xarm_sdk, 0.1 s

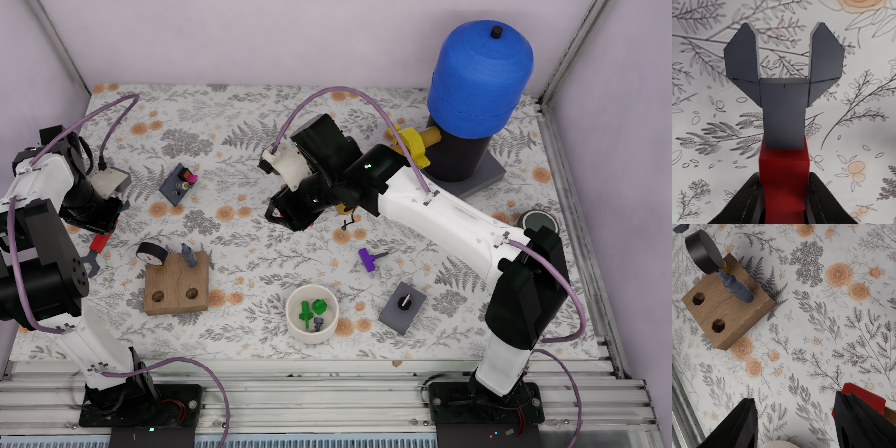R 282 67 222, 18 62 -76, 82 -53 -23, 36. L 331 416 71, 11 2 -99, -31 -95 -5, 19. Camera -161 4 956, 49 -4 -87, -1 -100 4
right.set_servo_cartesian([282.2, 66.6, 221.6, -163.0, -37.2, 46.8])
right.set_gripper_position(328)
left.set_servo_cartesian([330.5, 416.5, 71.0, -177.1, -5.9, -18.4])
left.set_gripper_position(171)

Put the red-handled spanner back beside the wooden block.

right.set_servo_cartesian([281.3, 101.4, 209.2, -168.2, -38.6, 51.6])
right.set_gripper_position(326)
left.set_servo_cartesian([323.9, 419.5, 48.1, -180.4, -1.6, -15.6])
left.set_gripper_position(0)
